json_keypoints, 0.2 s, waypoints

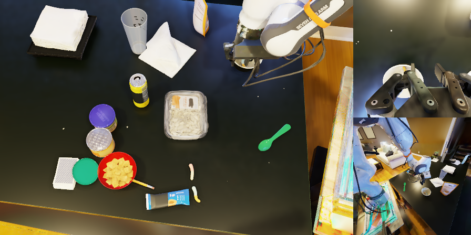R 493 -106 125, 2 -1 -100, 92 38 1, 44. Camera 463 601 1011, 16 -43 -89, -93 -36 1
{"arm": {"points": [490.5, -103.9, 244.9, 463.3, -117.7, 124.6, 522.4, -93.3, 125.4]}}

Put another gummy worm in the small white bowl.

{"arm": {"points": [489.3, -64.9, 254.9, 459.3, -76.7, 134.9, 518.8, -52.7, 134.9]}}
